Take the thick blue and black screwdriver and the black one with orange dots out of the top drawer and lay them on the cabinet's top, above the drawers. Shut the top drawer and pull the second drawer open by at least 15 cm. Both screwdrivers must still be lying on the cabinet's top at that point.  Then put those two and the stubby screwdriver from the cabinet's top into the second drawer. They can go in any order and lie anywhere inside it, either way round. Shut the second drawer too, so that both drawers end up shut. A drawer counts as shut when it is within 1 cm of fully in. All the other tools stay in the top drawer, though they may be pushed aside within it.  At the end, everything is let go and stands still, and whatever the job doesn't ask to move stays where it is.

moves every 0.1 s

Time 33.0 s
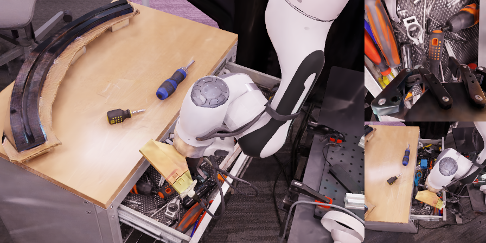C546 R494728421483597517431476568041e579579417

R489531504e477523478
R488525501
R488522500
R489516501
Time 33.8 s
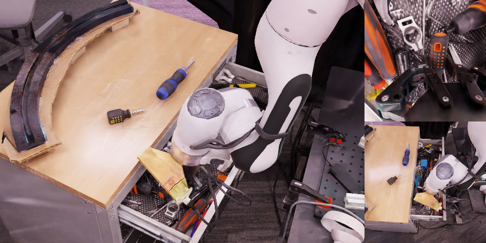C546 R492735422483597517432476570028e573584411

R495507500501497499471
R495507500501498499473e495507493
R496507500501499499473
R498495498501500500473
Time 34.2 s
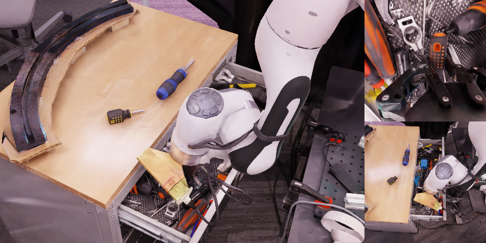C546 R492735422483597517431476568027e574584410

R500482496
R504465493
R509449491
R513444491e545466502
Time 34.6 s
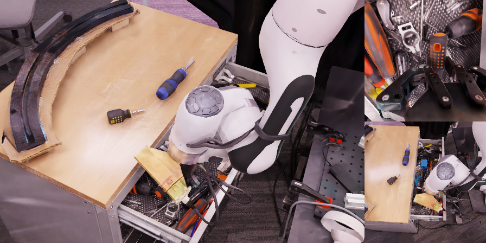C546 R490729420481596518431473567027e577582408

R517446493e546466504
R520462495498501497490
R521478497498500496490
R519489501498500496490
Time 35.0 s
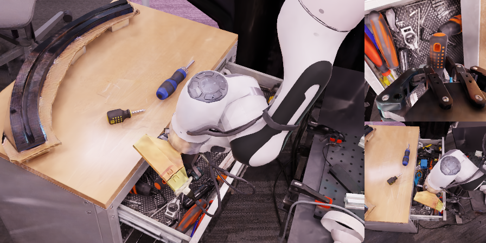C546 R491719418480596518431473567027e584576407

R516493504499501497490
R514494503499501497490
R512493501
R510492500
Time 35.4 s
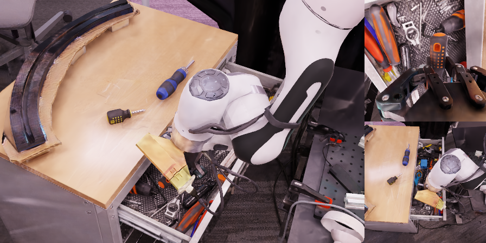C546 R493719419482597518431475568027e585576408

R507493499
R504495499
R502498499
hold
